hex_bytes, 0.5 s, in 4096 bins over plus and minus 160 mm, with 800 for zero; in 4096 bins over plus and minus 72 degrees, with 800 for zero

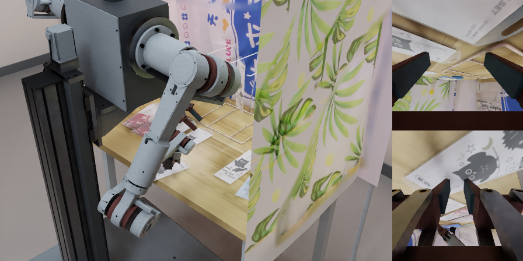R -103 1081 1423, -7 81 58, -100 -6 -4, 21. L 10 1088 1695, 71 66 -25, 26 9 96, 78. Camera 1104, 0 55 84, 100 0 0

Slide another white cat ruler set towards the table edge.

7BA7DB77A8037EF7EB70F800800800800800800000
